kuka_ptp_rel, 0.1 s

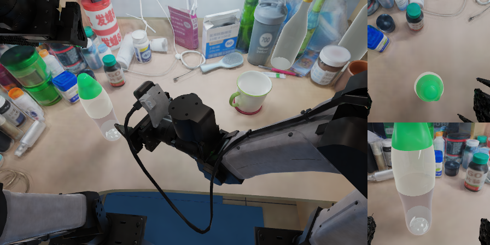R joints 58 97 35 51 -4 3, 234 166 151, 46 87 -20, 87 -48 -6, 93. L joints 12 76 99 -84 6 10, 273 276 318, 48 1 -87, 1 -100 -1, 94. Camera -45 7 557, 54 8 -84, 9 -100 -4

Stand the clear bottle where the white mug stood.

R: PTP_REL {A1 0.29, A2 0.69, A3 0.20, A4 1.03, A5 0.10, A6 -0.16}
R: GRIP(93.6)
